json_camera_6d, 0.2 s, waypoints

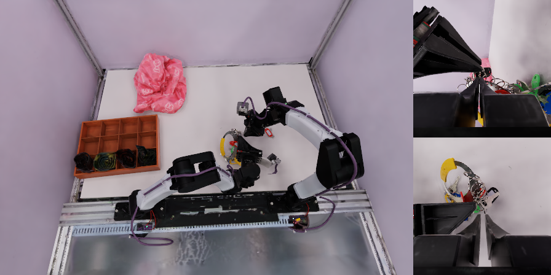R 164 -19 962, -71 26 66, 18 -83 53, 10. L 148 7 964, 16 -87 48, 7 49 87, 2. Camera 947, 0 -47 -89
{"right": {"position": [0.164, -0.019, 0.962], "rotation": [-0.684, -0.492, -0.539, 0.183, -0.830, 0.526], "gripper": 0.010}, "left": {"position": [0.148, 0.007, 0.964], "rotation": [0.985, 0.102, -0.137, 0.070, 0.490, 0.869], "gripper": 0.002}}

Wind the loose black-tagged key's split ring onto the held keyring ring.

{"right": {"position": [0.167, -0.020, 0.965], "rotation": [-0.605, -0.507, -0.614, 0.177, -0.837, 0.517], "gripper": 0.010}, "left": {"position": [0.146, 0.007, 0.964], "rotation": [0.985, 0.097, -0.143, 0.076, 0.496, 0.865], "gripper": 0.000}}
